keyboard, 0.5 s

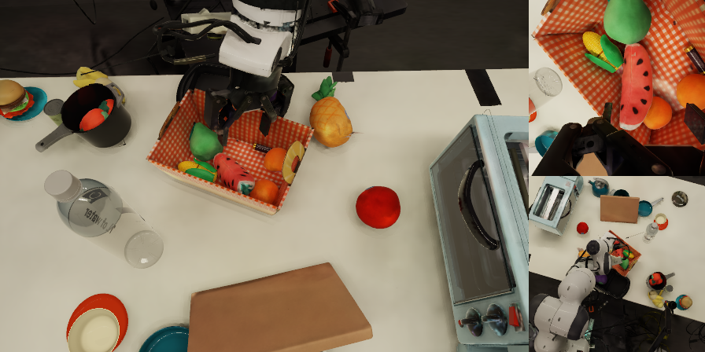R -44 491 324, -21 94 -26, 84 30 45, 77. Camera 631, -1 89 45, 100 2 0

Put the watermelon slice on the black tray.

> a6 f33 s8 x8
